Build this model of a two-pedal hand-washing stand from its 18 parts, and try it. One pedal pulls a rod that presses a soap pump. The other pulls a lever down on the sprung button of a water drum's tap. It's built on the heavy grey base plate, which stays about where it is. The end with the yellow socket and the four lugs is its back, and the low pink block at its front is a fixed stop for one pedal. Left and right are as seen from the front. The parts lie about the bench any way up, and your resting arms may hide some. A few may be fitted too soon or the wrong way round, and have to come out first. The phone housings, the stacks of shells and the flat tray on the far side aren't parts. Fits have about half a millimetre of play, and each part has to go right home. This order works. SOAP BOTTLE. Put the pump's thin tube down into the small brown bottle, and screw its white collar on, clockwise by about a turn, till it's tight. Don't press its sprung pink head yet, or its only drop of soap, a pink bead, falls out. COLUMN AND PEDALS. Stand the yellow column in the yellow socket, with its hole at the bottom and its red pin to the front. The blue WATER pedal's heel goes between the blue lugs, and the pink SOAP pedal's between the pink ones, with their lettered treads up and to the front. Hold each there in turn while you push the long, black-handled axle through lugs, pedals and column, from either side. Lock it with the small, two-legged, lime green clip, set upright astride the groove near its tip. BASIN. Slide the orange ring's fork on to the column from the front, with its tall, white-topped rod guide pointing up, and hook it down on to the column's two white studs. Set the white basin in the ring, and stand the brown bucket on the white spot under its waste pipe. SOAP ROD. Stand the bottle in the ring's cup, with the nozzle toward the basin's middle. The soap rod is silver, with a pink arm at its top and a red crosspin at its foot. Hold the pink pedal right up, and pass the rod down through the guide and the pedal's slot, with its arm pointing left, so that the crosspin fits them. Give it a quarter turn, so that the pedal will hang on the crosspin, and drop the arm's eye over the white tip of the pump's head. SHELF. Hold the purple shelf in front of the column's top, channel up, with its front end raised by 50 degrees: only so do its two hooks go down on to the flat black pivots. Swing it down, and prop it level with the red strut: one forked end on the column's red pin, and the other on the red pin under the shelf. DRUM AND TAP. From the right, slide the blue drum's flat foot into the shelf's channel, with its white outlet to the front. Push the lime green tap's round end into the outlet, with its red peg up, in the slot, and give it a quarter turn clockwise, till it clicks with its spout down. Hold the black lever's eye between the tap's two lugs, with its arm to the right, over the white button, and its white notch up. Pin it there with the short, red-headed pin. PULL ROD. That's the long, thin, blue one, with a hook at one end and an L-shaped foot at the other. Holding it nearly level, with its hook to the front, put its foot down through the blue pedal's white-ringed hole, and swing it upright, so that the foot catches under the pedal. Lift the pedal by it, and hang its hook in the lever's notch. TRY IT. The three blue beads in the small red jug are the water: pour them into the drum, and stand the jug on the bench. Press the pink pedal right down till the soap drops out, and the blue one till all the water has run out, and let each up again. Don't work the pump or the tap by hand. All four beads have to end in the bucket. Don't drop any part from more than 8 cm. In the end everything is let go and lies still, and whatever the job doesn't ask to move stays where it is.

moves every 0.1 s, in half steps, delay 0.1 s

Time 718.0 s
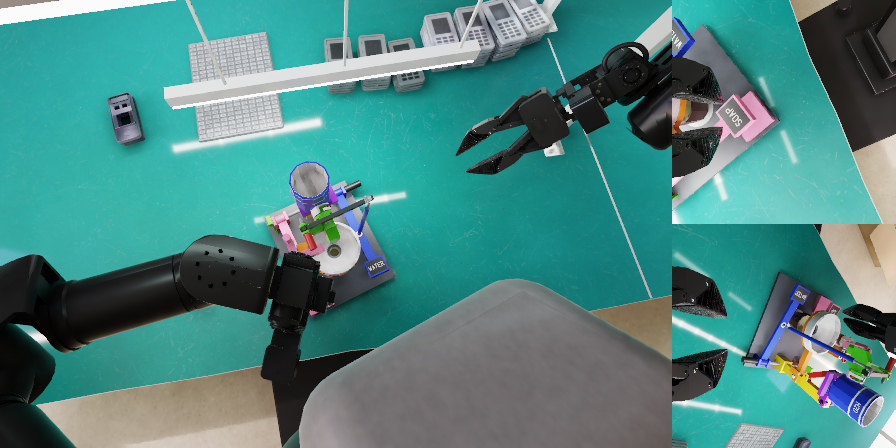C574 R556663325430568477441463572032e634599269 L488692267506600505403504524016e406611241

L501526494498500502490
L501518496
L501514494
L501514496
